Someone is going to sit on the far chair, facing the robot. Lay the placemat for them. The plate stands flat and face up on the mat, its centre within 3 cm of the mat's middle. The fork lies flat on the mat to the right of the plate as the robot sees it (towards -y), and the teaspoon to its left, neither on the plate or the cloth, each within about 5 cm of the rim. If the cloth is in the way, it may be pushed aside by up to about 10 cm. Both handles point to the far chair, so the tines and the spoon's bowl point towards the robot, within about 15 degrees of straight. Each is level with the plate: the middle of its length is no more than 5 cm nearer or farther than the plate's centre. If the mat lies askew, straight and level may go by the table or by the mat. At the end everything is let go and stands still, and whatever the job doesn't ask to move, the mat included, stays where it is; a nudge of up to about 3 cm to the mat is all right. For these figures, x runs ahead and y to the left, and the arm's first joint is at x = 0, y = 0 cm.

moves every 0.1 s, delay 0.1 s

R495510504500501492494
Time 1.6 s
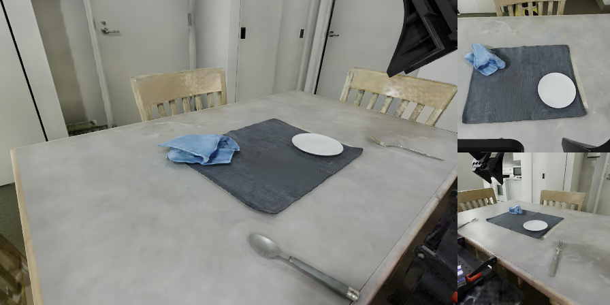C528 R574519365452567557577501563074

R490520508499501485494
R486529511499502478493
R488541512497503472500
R495545511498504468491
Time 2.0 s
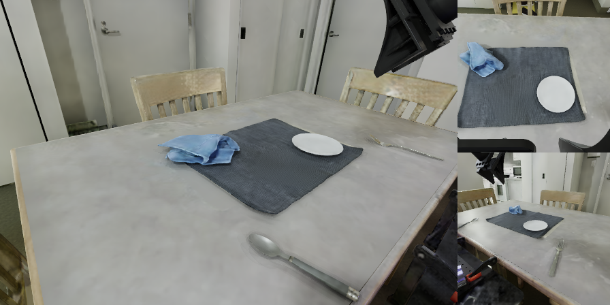C528 R569520368458569558577493563062

R500543510500504467500
R503540509502504467491
R504538509503503466500
R504537509503503466491
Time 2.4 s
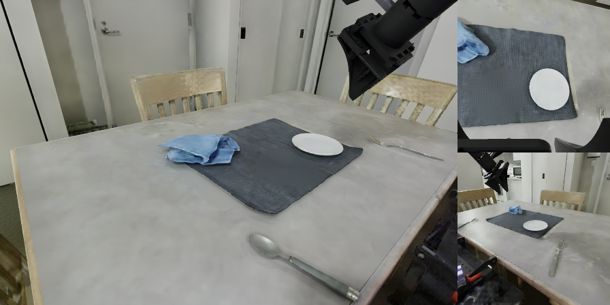C528 R563531371477576561574473561051

R503537509504502466500
R504536508505502466491
R504535508506501466500
R504533508506501466492
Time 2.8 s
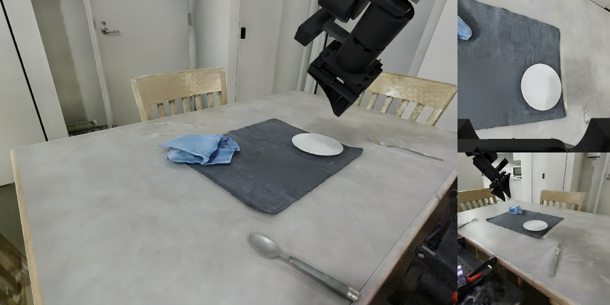C528 R559540375498576565565452558041

R503531508507501466500
R503531508508500466492
R503531508508499466500
R504535509508499466491
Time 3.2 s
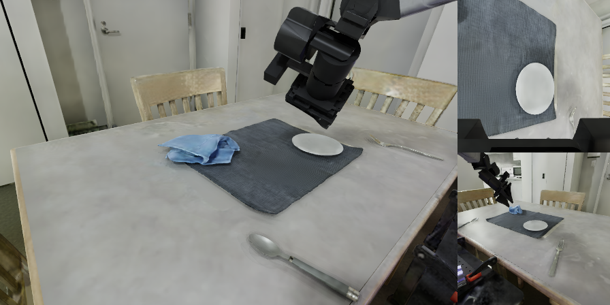C528 R555549379516568572551432553032

R504536510508499467500
R507529507506499473500
R510526505504499478500
R510522504502499483500
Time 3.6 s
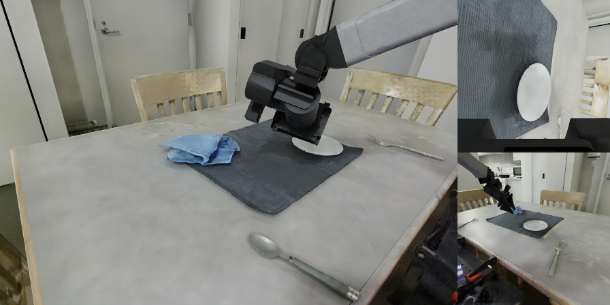C528 R553559382530557577534419547027

R508522504501499487500
R506525504501499489500
R505526504500499490500
R505525503500499491500
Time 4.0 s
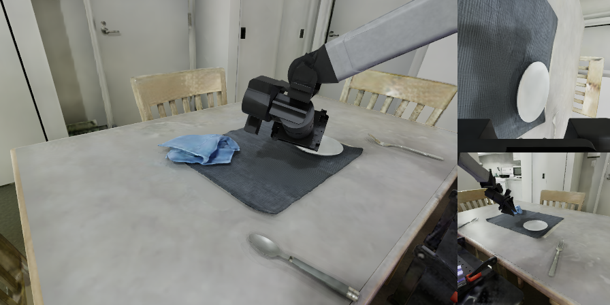C528 R554562383534553578528415545026

R506525503500499491500
R506525502499499491500
R507525502499500491500
R508526501499500491500
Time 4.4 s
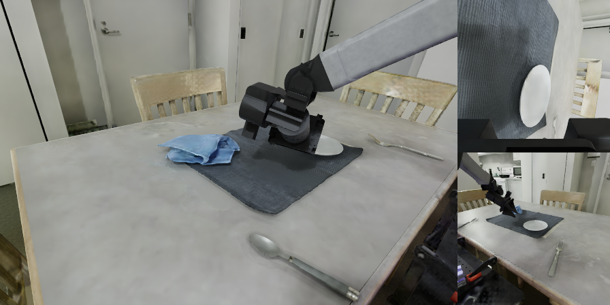C528 R553564384534551579526414544026

R509523501499500491500
R508519500499500493500
R508516500499500493500
R509516499498500493500
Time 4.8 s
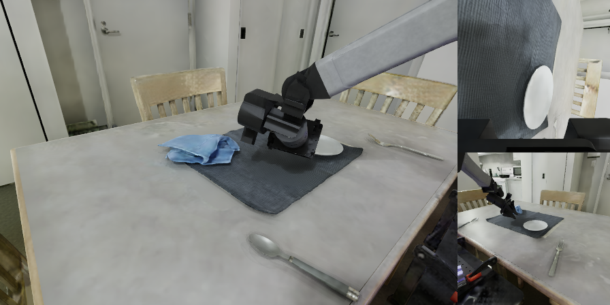C528 R553566385534550580525414543026

R510516499498500492500
R510516499498500492500
R509516499498500493500
R508512499498500494500
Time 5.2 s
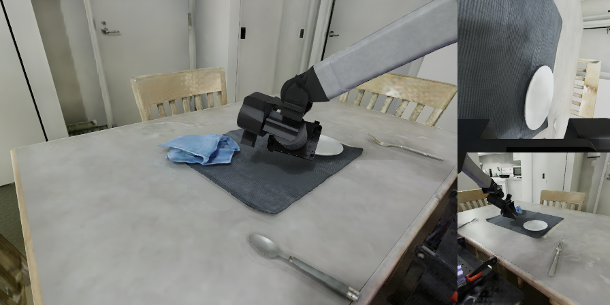C528 R554568385535549580523413544026

R506507499499500497500
R503501500
R501498501
R499497501
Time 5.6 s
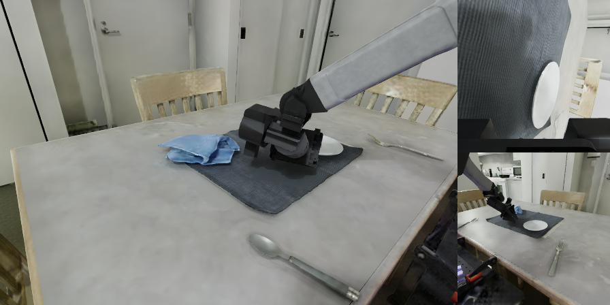C528 R556571384537549579519413545026

R499497501
R499497501
R499497500
R499497500
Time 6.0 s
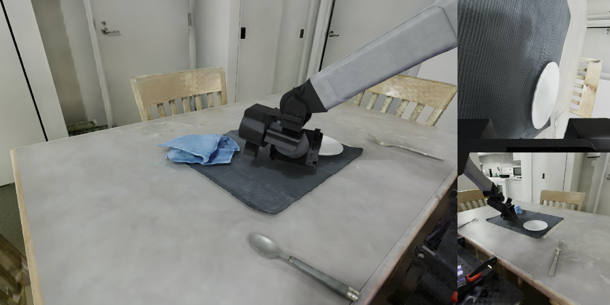C528 R556571385537549579519413545026

R499497500
R499497500
R499497500
R499503506
R499508511
R500512514
R499515514
R498516510
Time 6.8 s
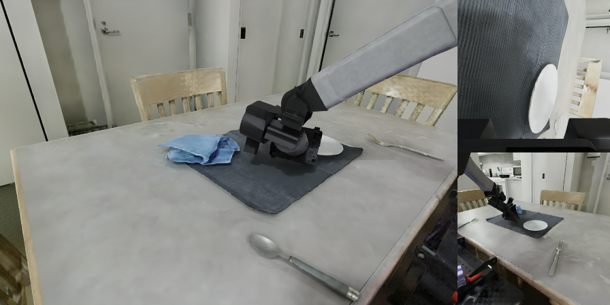C528 R556571387537548579521413544026

R498517507
R499515507
R499514508
R501514509
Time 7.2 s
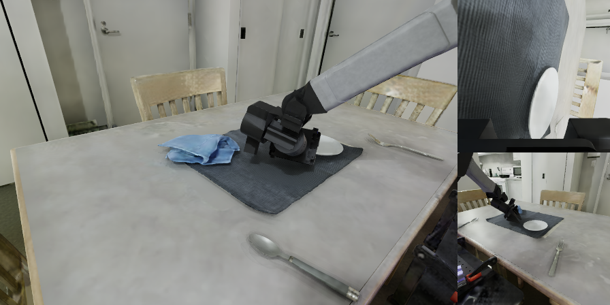C528 R556573390537548580521412543026

R502515509
R501516507498500498500
R500516503497499498500
R499515501497499498500
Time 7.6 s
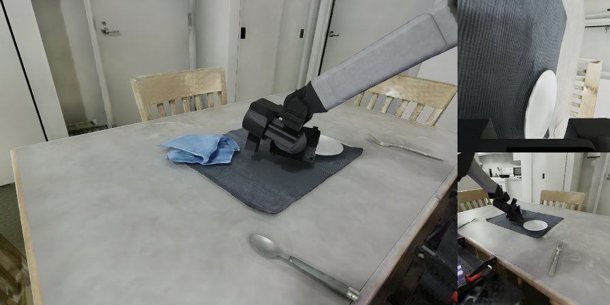C528 R557573393537548580521412543026

R497512500
R497511500
R497511500
R497510500
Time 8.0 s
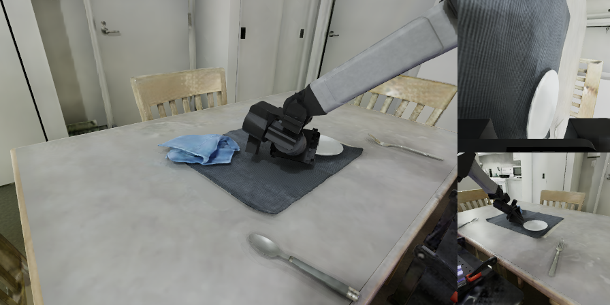C528 R558574393538548579520412544026

R497506500
R497502501
R497501500
hold
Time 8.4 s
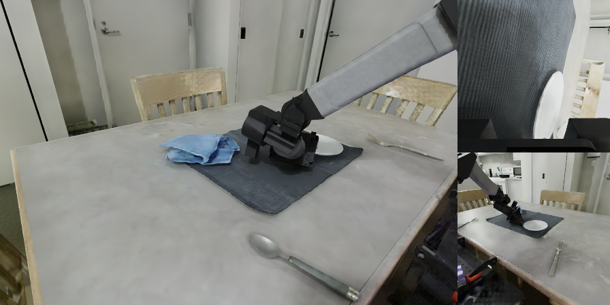C528 R557576393538549579519413545026

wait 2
R502501505
R504500510
R506500514
R509501517
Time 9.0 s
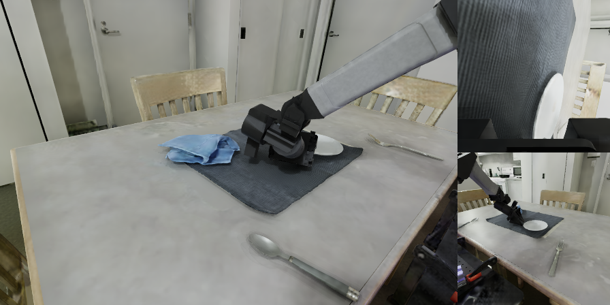C528 R557576394537549579519413545026

R510501518
R510501517
R507501511
R504501505
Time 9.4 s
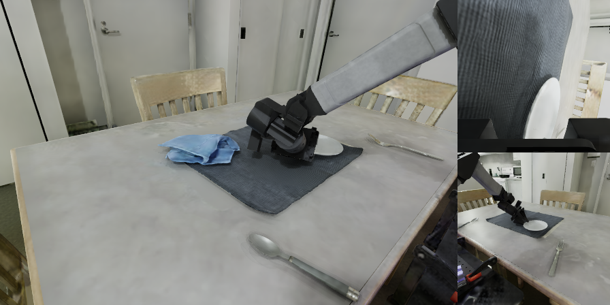C528 R559576399537550579521413545026

R504501501500500498474
R505501500500500498475
R505500500500500498487
R505500500
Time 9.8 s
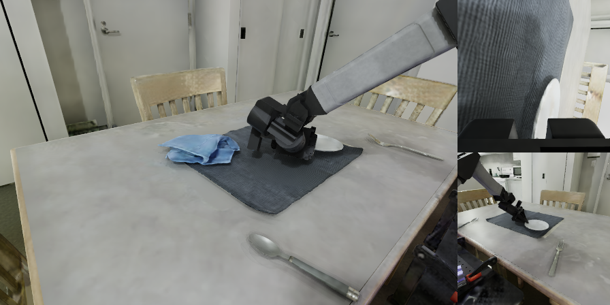C528 R559576400536550579521413545005

R505501500
R505501500
R505495499
R505489499
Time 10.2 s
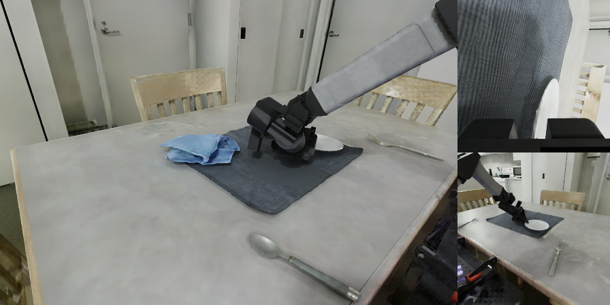C528 R559576400536549579520413545005

R504478499
R504467499
R504455499
R504445499
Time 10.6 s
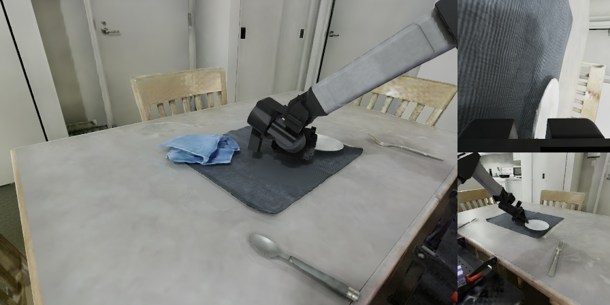C528 R560576400537549579519413545004

R501438500
R498432500
R497438501504501502497
R498446500505501502497
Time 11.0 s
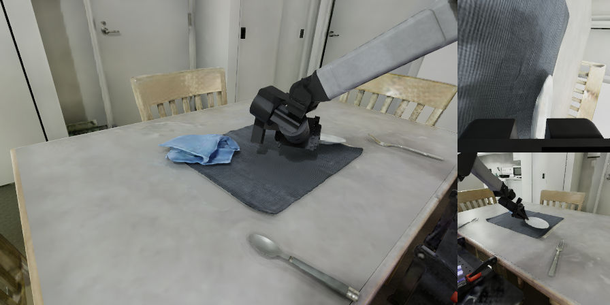C528 R561569400538552577517415549004

R499456500505501502497
R500462499504501502497
R499463499505501502497
R498463500505501503497
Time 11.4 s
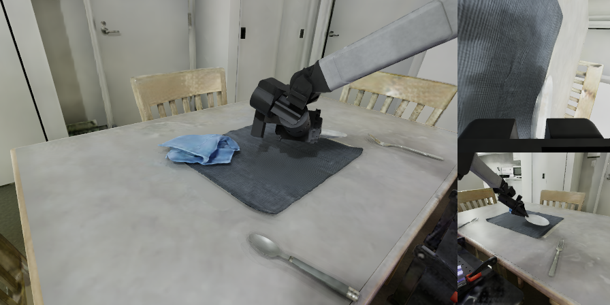C528 R561566400538552577517415550004

R497464501506501503497
R497470501506501503497
R498481501504501501497
R501495499
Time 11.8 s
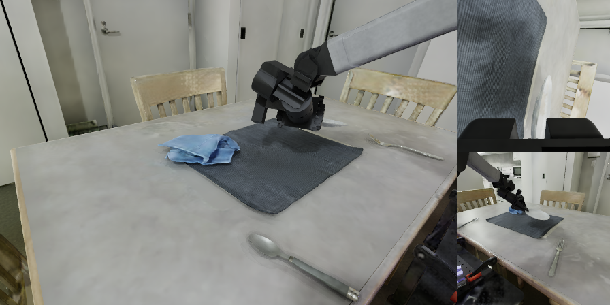C528 R560557401536550578520414546004

R502505498
R502509498
R501509499
R501509499
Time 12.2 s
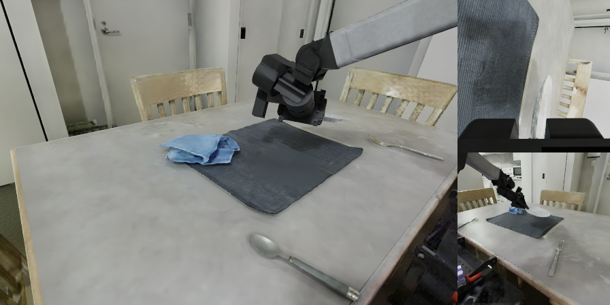C528 R560555401537549579521413545004

R500509499
R500509499
R500508499
R501508499
R500508499
R487507493499496499497
R473506486499492499497
R464503482500490500497
R456499480500488501497
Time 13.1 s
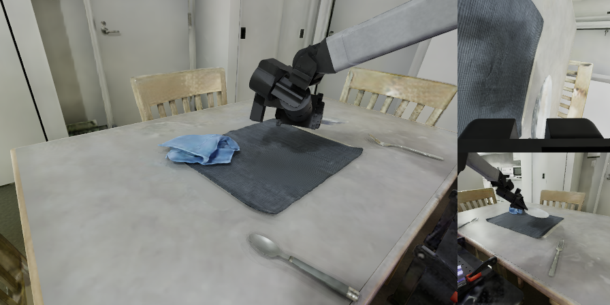C528 R558557399536549579518413546004

R453496481501488501497
R457493486501489502497
R458494487500489501497
R458495486500489500497
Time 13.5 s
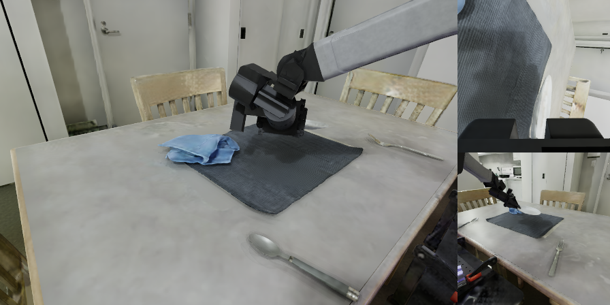C528 R544557391526549583513413547004

R461497487500490500497
R471509489499492499497
R481519493499494499497
R490526499499496499497
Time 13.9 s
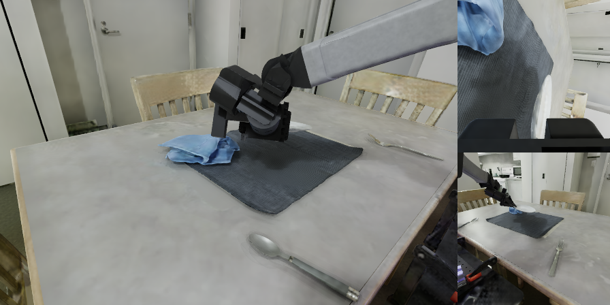C528 R534559387518549586509413548004

R493529502
R494529503
R494527504500499503497
R493523504500499503497
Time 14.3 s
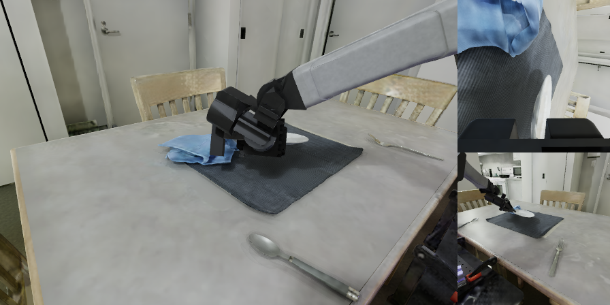C528 R534567386518549585505413549004

R494515504500499504497
R494512503500499504497
R494511503500499504497
R494512503500499504497
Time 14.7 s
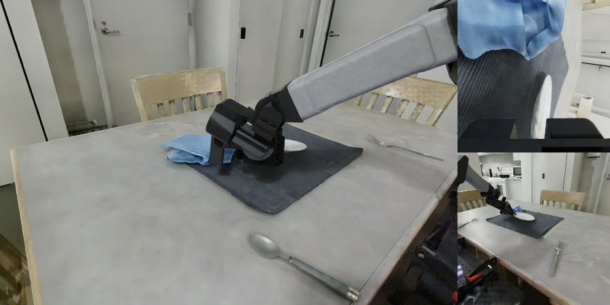C528 R533571386518549585505413549004

R495514503500499503497
R496515502500499503497
R496515502500499503497
R496514502499498503497
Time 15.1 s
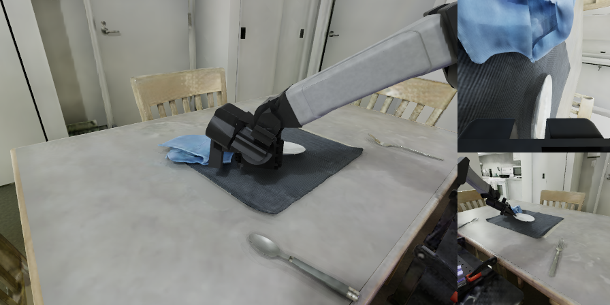C528 R533573386518548586506412548004

R496513502499498502497
R496512502498498502497
R495511502498498502497
R495511502498498502497
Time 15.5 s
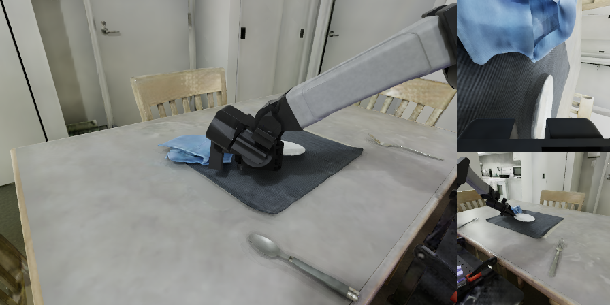C528 R533574386518547586506412547004

R495510502498498502497
R496510501498498502497
R497508501498499501497
R498507500497499501497
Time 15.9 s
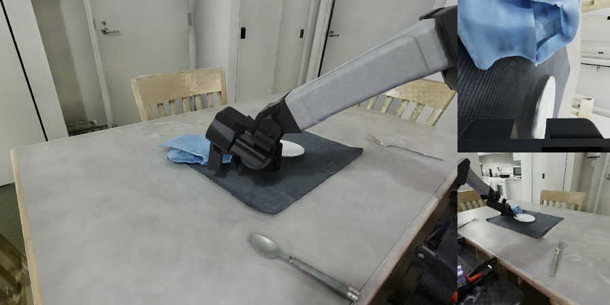C528 R532575386517547587507412547004

R499506500497499501497
R499504500
R499503500
R499503500
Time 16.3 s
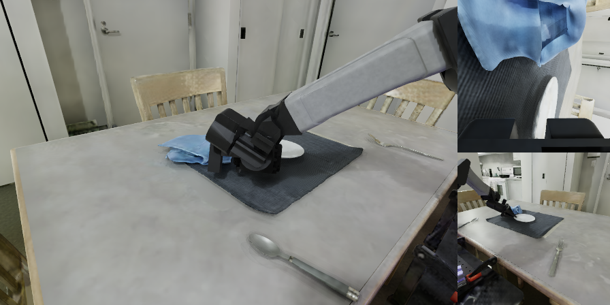C528 R532576386516547586506412547004

R499502500
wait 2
R499501500499500501515
R499501500499500501515
R500501500499500501514
R502498500
R502498500
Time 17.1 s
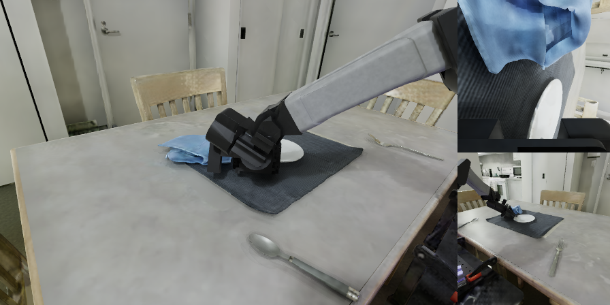C528 R532577386515550586507413549019

R502497500
R500494492
R499490483
R497475476
R498459471
R497445460496499500500
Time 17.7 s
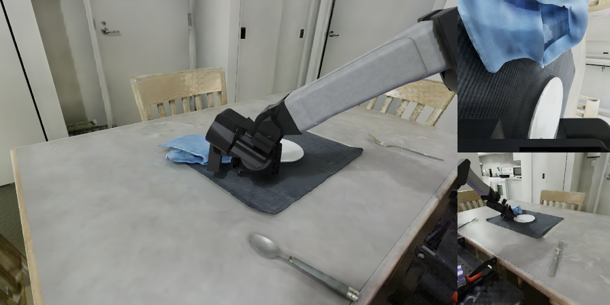C528 R532577385516550585509413549018

R496431455494498504500
R496433467497499507505
R498443467494499511505
R500459463490500513500
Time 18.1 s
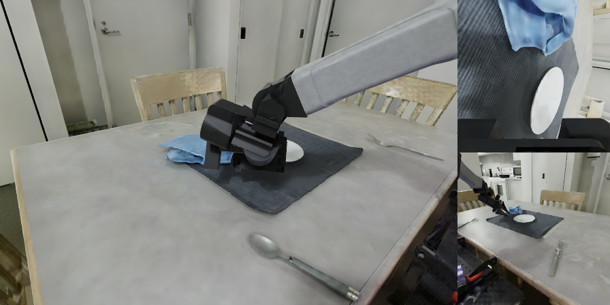C528 R530568373513558581508418557021

R504473467491500509500
R506480460488500508500
R505484454485500508500
R505482461488500507500
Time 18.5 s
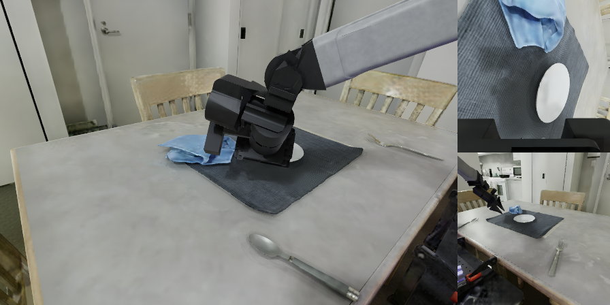C528 R530565365507568572517428567023

R505478459487502508505
R506477456485504509505
R506478464488503507500
R507479459487504507500
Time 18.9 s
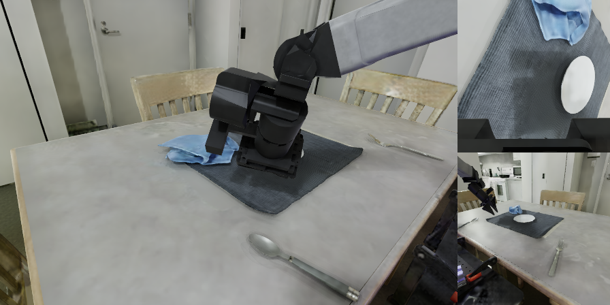C528 R530566354503580560524441577028

R508480455485505507500
R508480463488504505500
R508479459486506505505
R508480456484507505505
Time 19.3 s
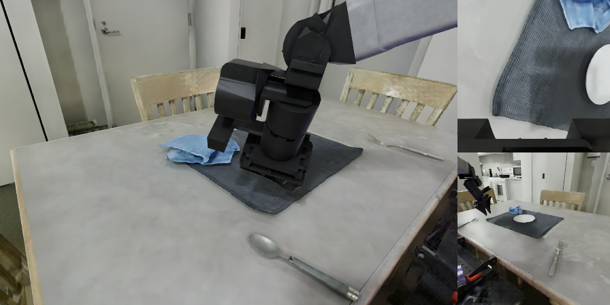C528 R531566343501589546531456584028

R508479465489506504500
R507477461487507505500
R506476457485508505500
R506477465489506504500
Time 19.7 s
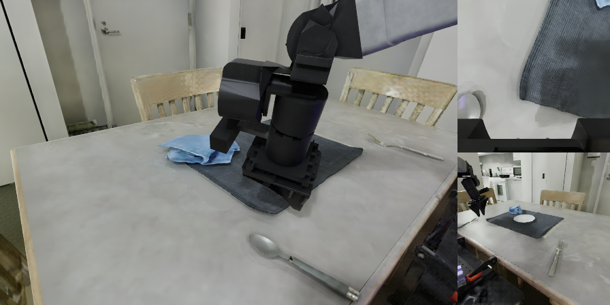C528 R532566332502595530539472588033

R507478465489506503505
R507479466490507502505
R507479467490507502500
R507478475493505501500
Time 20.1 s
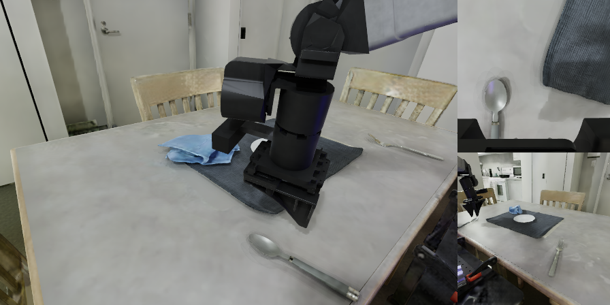C528 R532566323502599516547485587038

R506478478495504501500
R506478481496503501500
R506478482496503501500
R505479483497502502500
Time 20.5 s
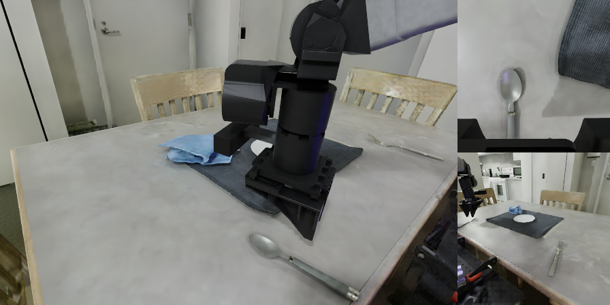C528 R532566317502600506552494585038

R505479485498502502500
R505480486499502501500
R506480486499501501500
R506480487499501501500
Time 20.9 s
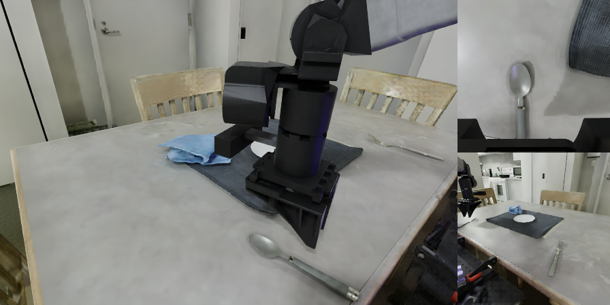C528 R532566314502600500555499583038

R506480490
R507480493
R507481496504499501500
R507481497504498501500
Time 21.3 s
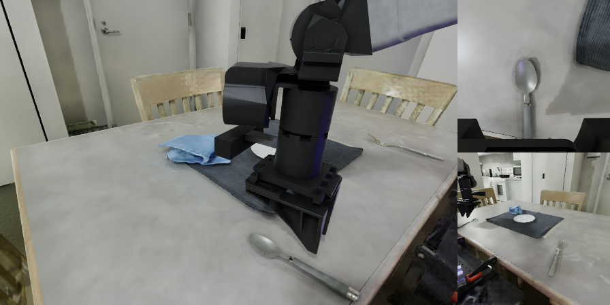C528 R532566312502600496557502582038

R506480497504498501500
R506479498505498501500
R505481499505498501500
R504488501504499501500
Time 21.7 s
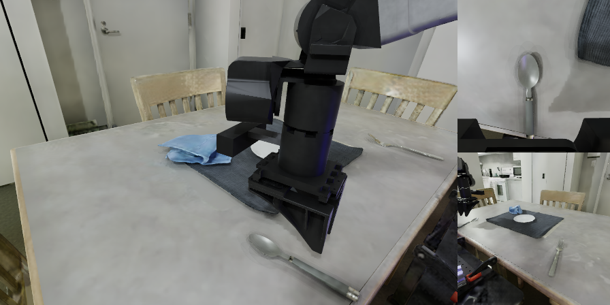C528 R532563310501600496556502583038

R503496504503500500500
R503503505
R502505504
R500504503
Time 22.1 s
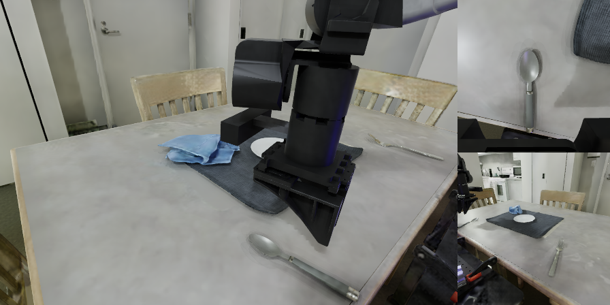C528 R533560310500600499555501583038

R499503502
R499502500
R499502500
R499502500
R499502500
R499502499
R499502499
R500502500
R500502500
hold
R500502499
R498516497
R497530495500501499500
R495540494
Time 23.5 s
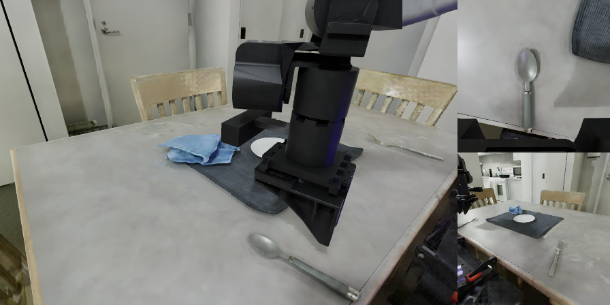C528 R534561310501600500556499583038

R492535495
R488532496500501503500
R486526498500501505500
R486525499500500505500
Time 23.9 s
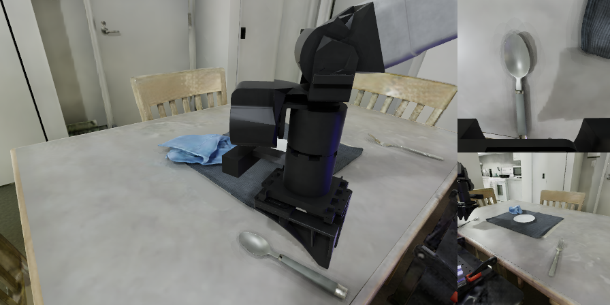C528 R535570309505600499557498582038

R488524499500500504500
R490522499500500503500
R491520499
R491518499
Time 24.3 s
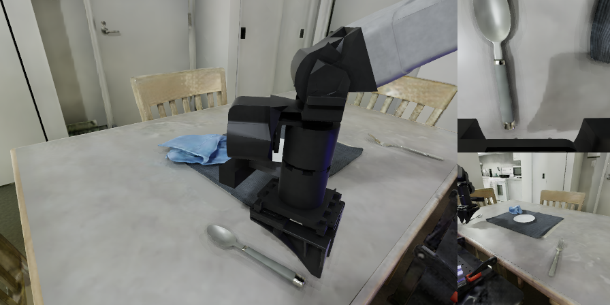C528 R534574309504600499557498582038

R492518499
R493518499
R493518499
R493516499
